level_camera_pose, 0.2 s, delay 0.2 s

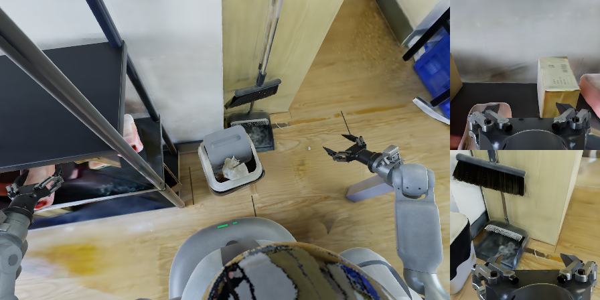R 425 876 378, -44 59 67, 84 1 54, 97. L -534 690 211, -19 51 84, 97 0 22, 94. Camera 1252, 0 93 36, 100 0 0
R606719345456559567584501554097 L367672303481551584597500522094

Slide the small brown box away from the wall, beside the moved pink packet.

L377672303482550584598501521096
